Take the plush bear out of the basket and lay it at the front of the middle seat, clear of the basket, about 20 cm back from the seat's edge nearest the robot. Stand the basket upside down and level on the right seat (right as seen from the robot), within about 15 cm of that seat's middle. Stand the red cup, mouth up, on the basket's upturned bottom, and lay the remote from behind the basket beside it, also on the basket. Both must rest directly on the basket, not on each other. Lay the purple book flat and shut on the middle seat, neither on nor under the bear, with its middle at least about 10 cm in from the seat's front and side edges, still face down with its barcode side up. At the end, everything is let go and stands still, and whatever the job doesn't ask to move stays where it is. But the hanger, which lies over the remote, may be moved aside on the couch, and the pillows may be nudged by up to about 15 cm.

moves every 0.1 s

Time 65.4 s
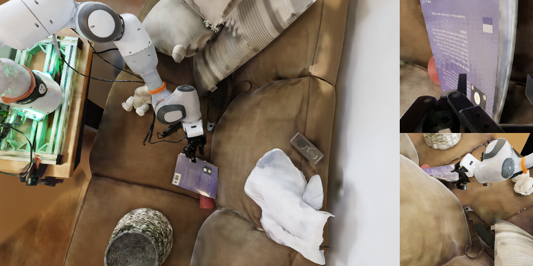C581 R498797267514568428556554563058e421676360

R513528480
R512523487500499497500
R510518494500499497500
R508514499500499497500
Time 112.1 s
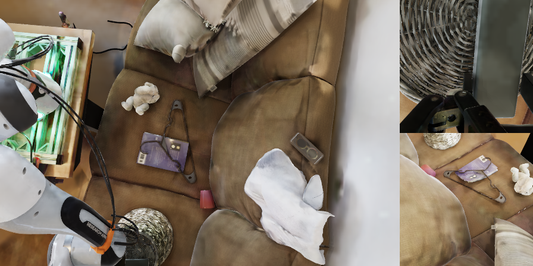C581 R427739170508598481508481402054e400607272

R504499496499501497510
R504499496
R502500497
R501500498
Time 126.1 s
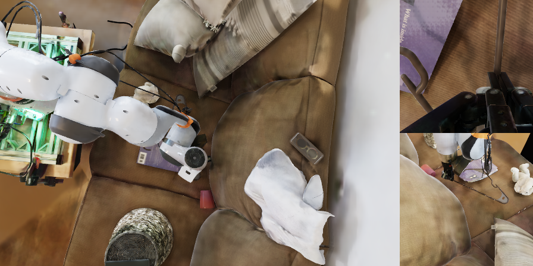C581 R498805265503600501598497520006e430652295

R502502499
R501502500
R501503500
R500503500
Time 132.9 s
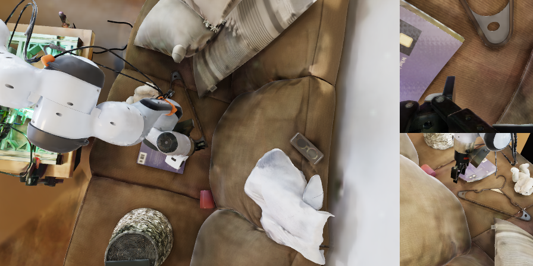C581 R495792277527596503594473523078e426638287

R492477473499503496500
R493479470499503496500
R495479468499504495500
R496480463499505494500
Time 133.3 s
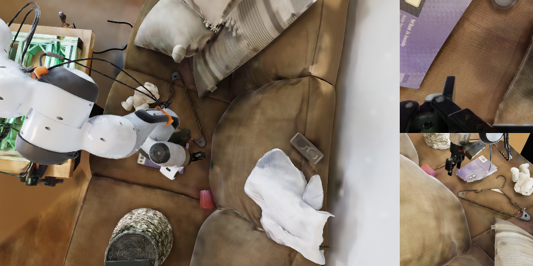C581 R494790266531595500593470519078e422637280

R496482473500503495500
R498485471500503495500
R501488468499503495500
R503490462499504494500
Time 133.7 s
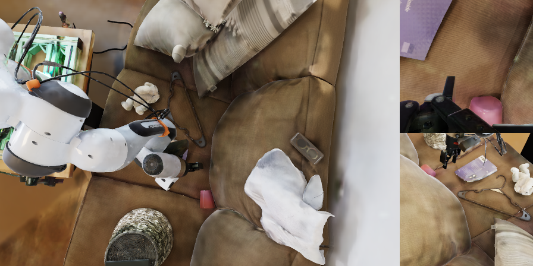C581 R492788255534594497593466514078e418637274

R505492471499503495500
R508496468499503495500
R511499464499504494500
R514501459499504494500
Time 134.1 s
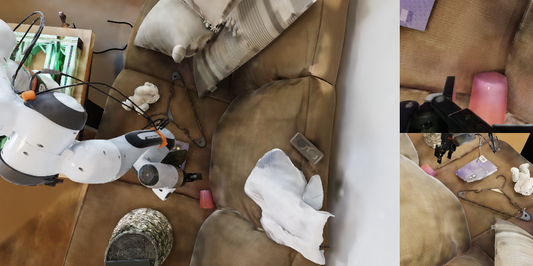C581 R492787244537593495592463510078e414639269

R513501467499503495500
R513504465499503495500
R515507464499503495500
R516508463500503495500
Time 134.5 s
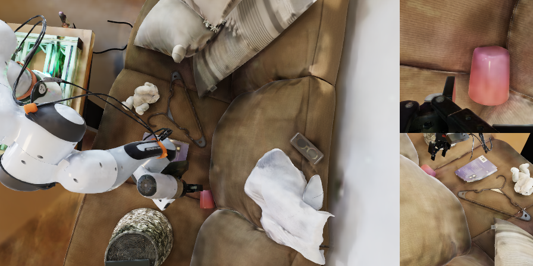C581 R494789233541591491591460507078e411644265

R514507470500502496500
R515511477500501497500
R516514484
R517515489
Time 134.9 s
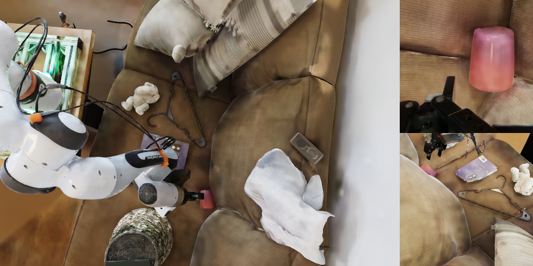C581 R495793226543590490590458505078e409651263

R517514492
R516512492
R513507494
R512505495
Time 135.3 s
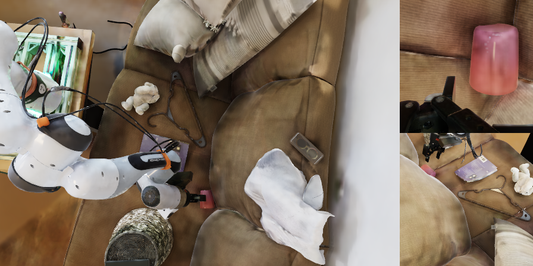C581 R497797224543590490590457504078e409657263

R512504497
R512505497
R512505497
R512505498
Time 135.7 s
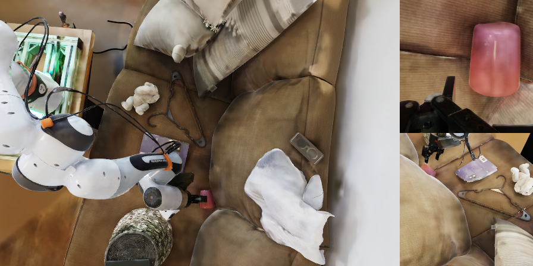C581 R499799223543590490590457504078e410660263

R510503499
R509500499
R508498500
R507497500
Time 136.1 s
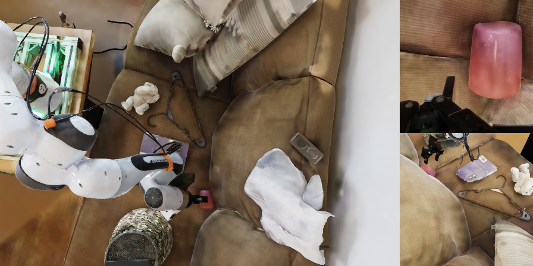C581 R500800222544589490590457504078e410662264

R506497501
R506497501
R505497501
R504498501
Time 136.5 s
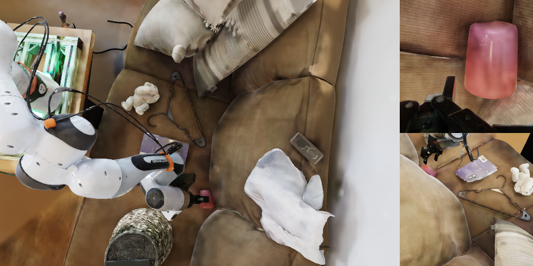C581 R501800222544589491590457506078e410662264

R502499501
hold
hold
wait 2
R503506499
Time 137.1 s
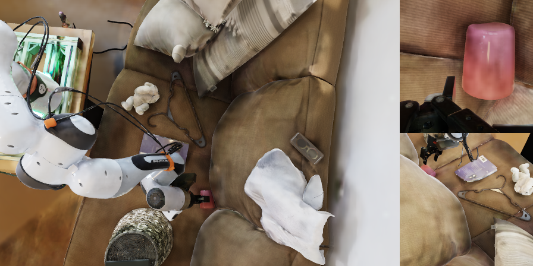C581 R501799222544590491590457506078e410662264

R507513498
R514523497500499500500
R519531495
R521534494
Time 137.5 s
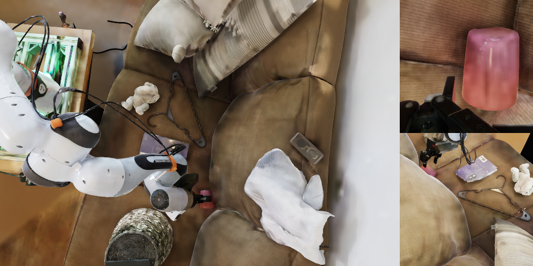C581 R504804223542590493590458507078e410668266

R521535493499499498500
R518530493
R515524492
R511517491
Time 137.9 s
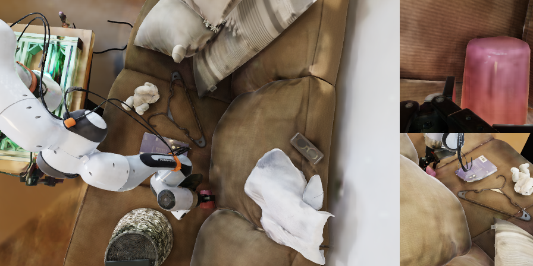C581 R508813222543590493590458507078e411681272

R509512492
R508507494
R509503498
R508501500
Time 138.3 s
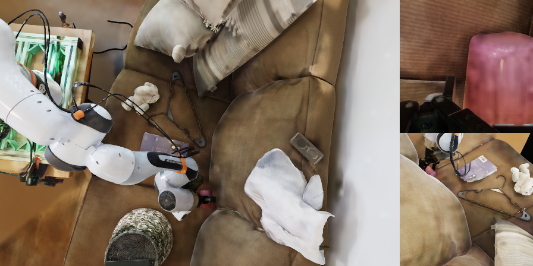C581 R509815221543590493590457506078e412685277

R506501499
R505500499498500499460
R505500499499500499460
R505501500499500499460e500505504
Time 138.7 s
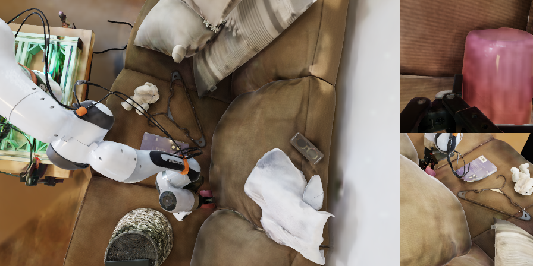C581 R509814220543590492590457507064e413686278

R503503503499499499460
R502503503499500499460
R502503503499500499460
R502503503500500499460
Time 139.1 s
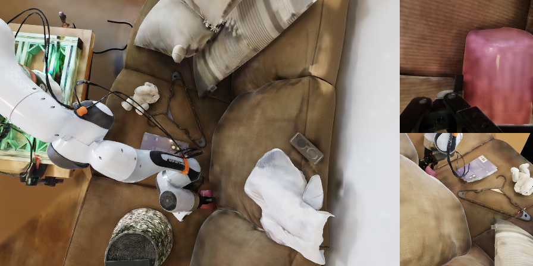C581 R510814220543590492590457507064e413686279

R502502503
R502502503
R502502503
R502502503
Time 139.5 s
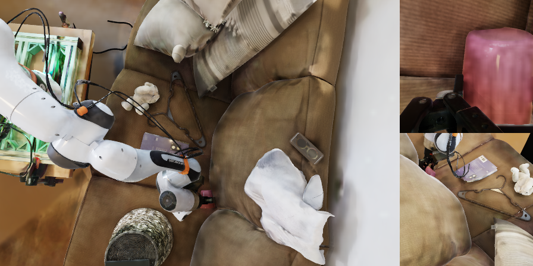C581 R510814220543590492590457506064e413686279

R499496503
R496491504
R490481506
R484471508
R479464510
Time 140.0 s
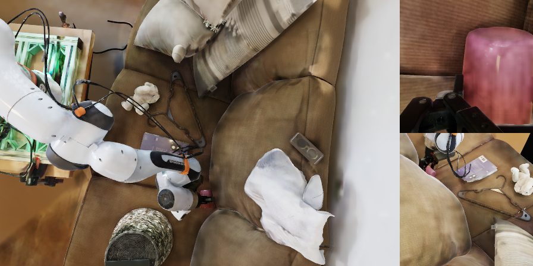C581 R509812220545589490589455507064e414682277

R474459511
R473462512
R473467513501498502490
R476476512501498502490
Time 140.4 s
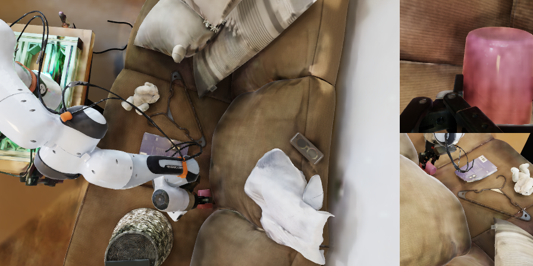C581 R506805221546589491589455507064e414671271

R480483511
R484488509
R487490507
R489490505
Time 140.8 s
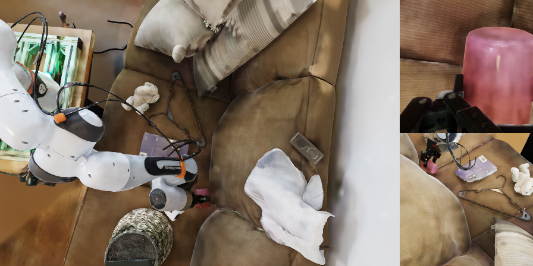C581 R504802222545589491589455508064e413666269

R490493506
R490498509
R490504512502500502490
R492508512
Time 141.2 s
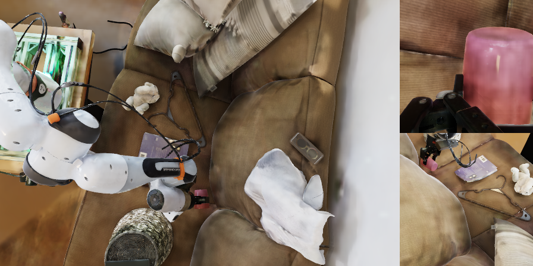C581 R502800222545589491589455507064e413662267

R495508508
R499505504
R502502499
R503501497
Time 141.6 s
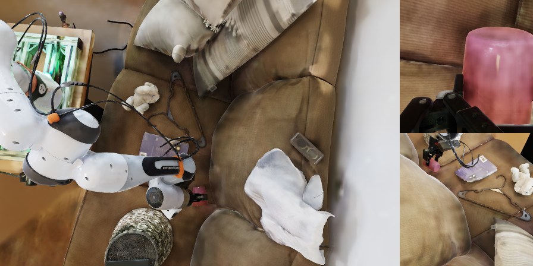C581 R501801224544589492590456507064e413662267

R503501497
R503501497
R503501497
R503501497
R503501498
R502502499
R502503500
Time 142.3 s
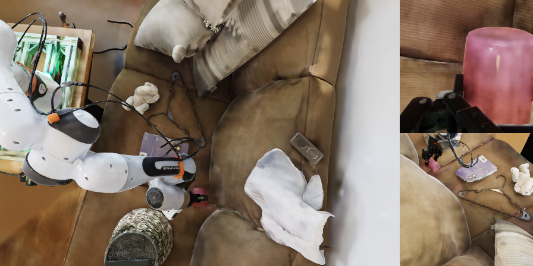C581 R501800223544589492590456507064e413662267

R501503500
R501503500
R500503500
R500502500
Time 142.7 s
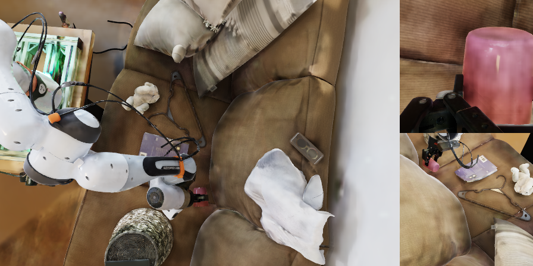C581 R501801224545589492589456507064e413662267

hold
hold
hold
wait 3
R495491501498500505490
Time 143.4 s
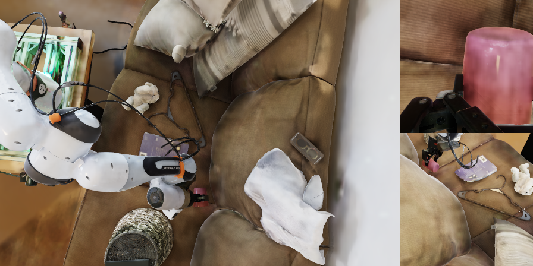C581 R501801223544589491590456507064e414662269

R491482501495501509490
R486467503492502515490
R482453508489502520490
R477442510488503523490
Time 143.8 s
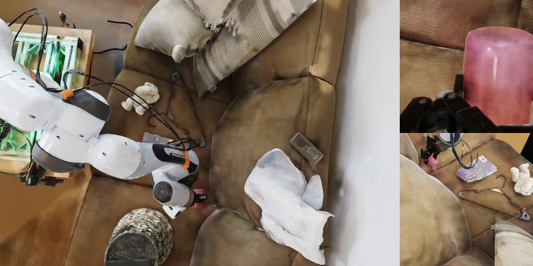C581 R500796222532593482595469509064e422656280

R470437510487505524490
R464439509486506523490
R458444507486507522490
R456450504485508520490
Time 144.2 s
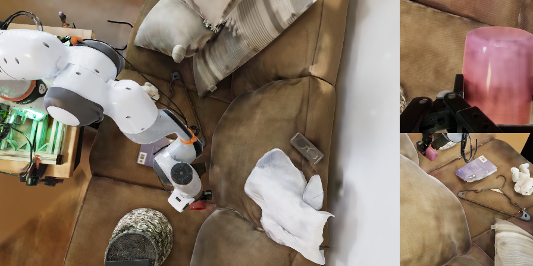C581 R498778223512593466599490508064e433644306

R456454502484509519490
R459456500482509517490
R462458497480509516490
R465462493478509514490
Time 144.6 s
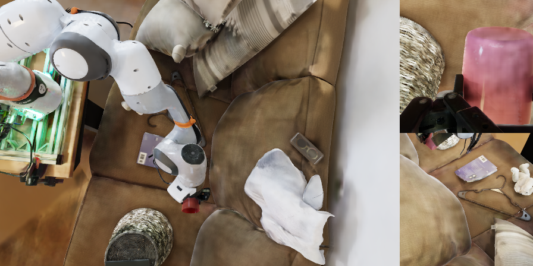C581 R491762223495586449600505498063e434642328

R467464489476508512490
R469466486475508511490
R470466484474508511490
R471465483474508511490
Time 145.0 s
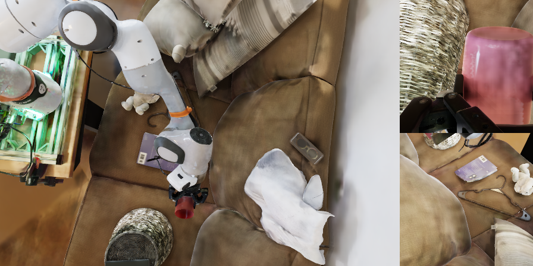C581 R486749220483571432598510485063e432649343

R472464482473508511490e491534530
R473463482473508511490e492532522
R473463481474509511490
R473463481475509511490
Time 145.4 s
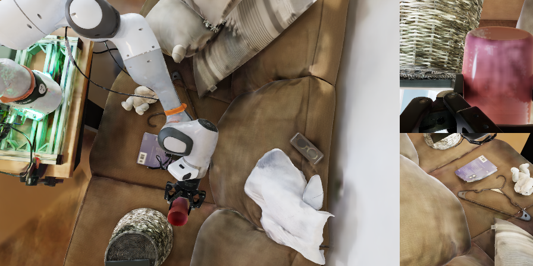C581 R481736217471550418596510473063e429657351

R475464481475509511490
R473468478475508512490e498525497
R469473475475508512490e500523491
R463481471477508511490
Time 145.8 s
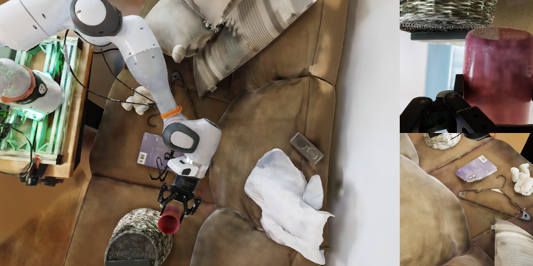C581 R475724212460526412592508461063e427664353

R458487467479508510490
R465493471484506509490e505513481
R463499469486505509490e506509479
R461503469488505508490
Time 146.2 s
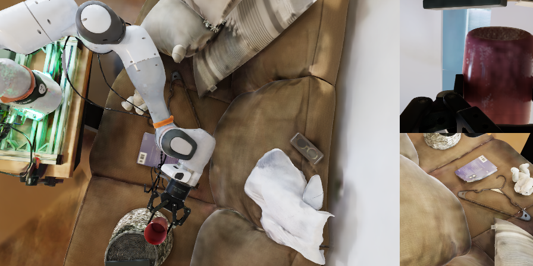C581 R465719204454507411589504454063e428669350

R457506469490506507490
R454508469490506508490e506507475
R452510469490505508490e506507474
R452512470491505508490
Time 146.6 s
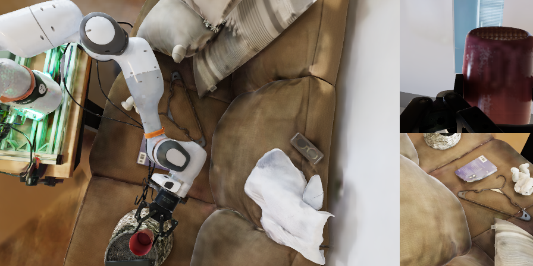C581 R454718196449494414586500449063e429673345

R462512477494504507490
R467515480495504507490e506500475
R472519484496503506490e507497474
R475522485498503505490
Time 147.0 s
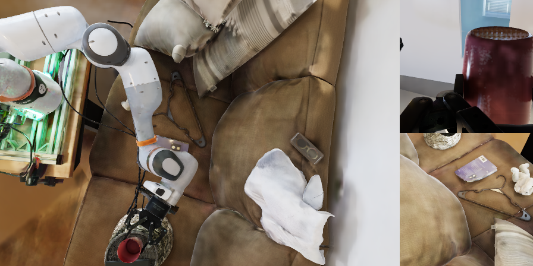C581 R445719190448485416585498447063e429675340

R480521488501503504490
R486521491502503504490
R489521494503502504490e509482476
R490523496503502504490e509480475
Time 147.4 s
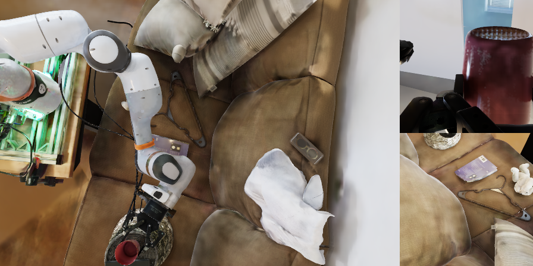C581 R443722188448482417585497447063e430675336

R489524496504502503490
R490522496505503502490
R492520497505503502490e509474475
R492520499505503502490e509472474
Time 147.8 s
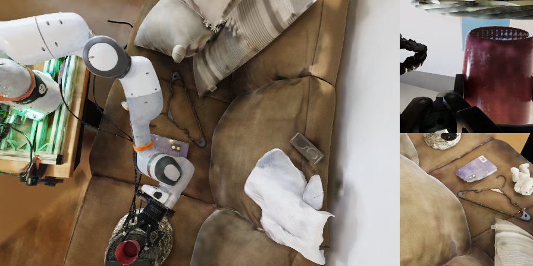C581 R443725187448481417585497448063e431674333

R491520499506503501490
R492517499506504501490
R492513499506503501490
R492512500506503502490e506478482
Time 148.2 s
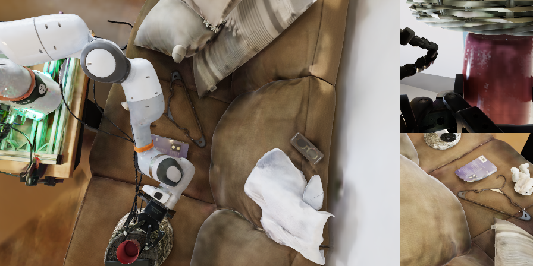C581 R443727187448481417585497447063e432670329

R491512501506503502490e505480484
R491513501506503502490
R492512500506503502490
R493509500504502501490
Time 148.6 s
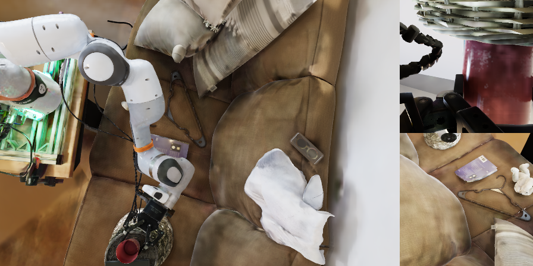C581 R442729187447483417584500446063e433668327

R495506499503501501490
R497503500
R498501501
hold
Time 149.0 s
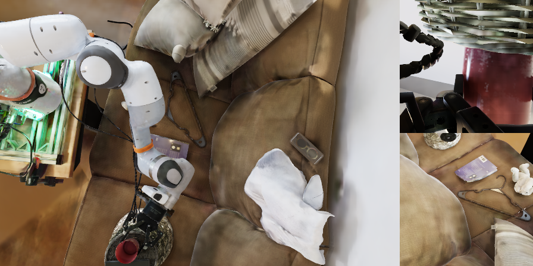C581 R441730187446485417584501445063e434665325

hold
hold
hold
hold
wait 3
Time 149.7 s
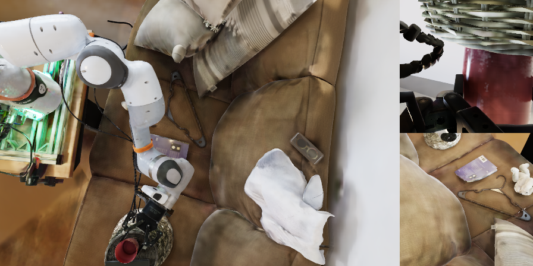C581 R440730187446485417583501445063e434665326

hold
hold
hold
R501500498
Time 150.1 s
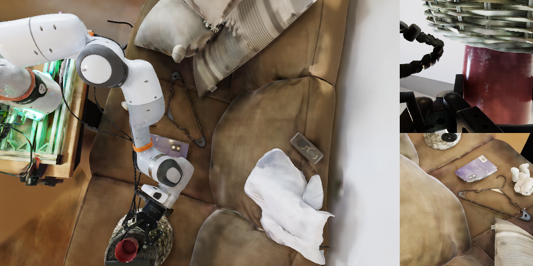C581 R440730188446485417584502445063e433665326

R501500498
R501500498
R501500498
R501500498
R502500498
R502501499
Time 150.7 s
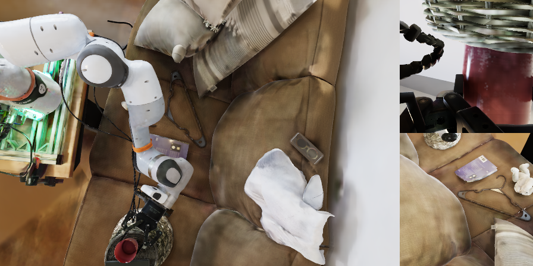C581 R440730187446484417584502445063e433666326

R502501499
R502502499
R501502499
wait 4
R500501500500501499525
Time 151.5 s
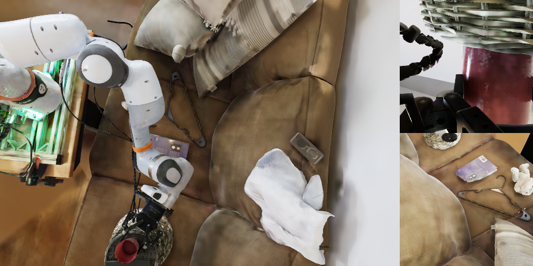C581 R441730187447484417584502446063e433666326

R500501500500501499525
R499501500500501499525
R498501500500501499518
R498501500500501500508
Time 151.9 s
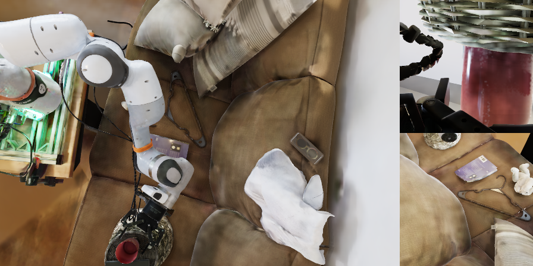C581 R441730187447484417584501446088e433666326

R498501500
hold
hold
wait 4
R504498508
